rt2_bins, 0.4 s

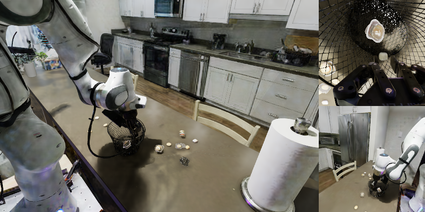R 411 83 49, 17 0 -99, 2 100 1, 32. Camera -11 -507 590, 63 62 -47, 72 -70 4

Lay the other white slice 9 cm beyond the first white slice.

0 128 128 128 128 128 128 163
